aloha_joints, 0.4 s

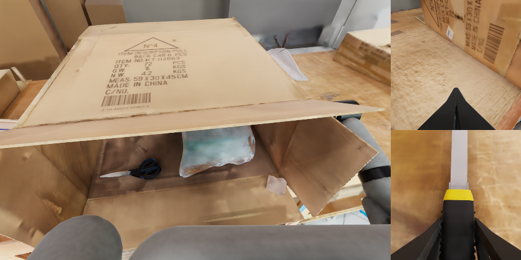R joints -4 31 3 -110 31 68 -1, 578 -293 26, 59 7 -80, 11 -99 0, 34. L joints 45 41 72 -92 45 2 -90, 267 552 110, 83 -49 -26, -50 -86 1, 0. Torso joints 709. Base. Camera 64 59 541, 70 1 -71, 0 -100 -1
[0.791, 0.724, 1.261, -1.598, 0.783, 0.035, -1.574, 0.00, -0.074, 0.537, 0.058, -1.919, 0.546, 1.181, -0.021, 0.38, 0.709, 0.000, 0.000, 0.000]

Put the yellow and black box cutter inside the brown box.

[0.791, 0.724, 1.261, -1.598, 0.783, 0.035, -1.574, 0.00, 0.031, 0.727, 0.228, -2.077, 0.634, 1.172, -0.167, 0.00, 0.709, 0.000, 0.000, 0.000]
